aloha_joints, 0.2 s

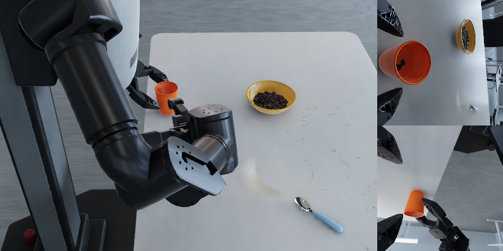R joints -42 -47 84 -107 63 -41 7, 168 45 91, -27 79 -55, -18 52 84, 92. L joints 42 65 -49 -112 24 -30 41, 148 215 41, 80 -27 -54, -32 -95 0, 92. Camera 198 -942 943, 1 76 -66, 100 -1 0
[0.727, 1.128, -0.850, -1.949, 0.413, -0.521, 0.723, 1.00, -0.741, -0.826, 1.463, -1.864, 1.092, -0.711, 0.131, 0.99]

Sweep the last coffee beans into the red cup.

[0.732, 1.144, -0.851, -1.968, 0.412, -0.518, 0.734, 1.00, -0.741, -0.826, 1.463, -1.864, 1.092, -0.711, 0.131, 1.00]
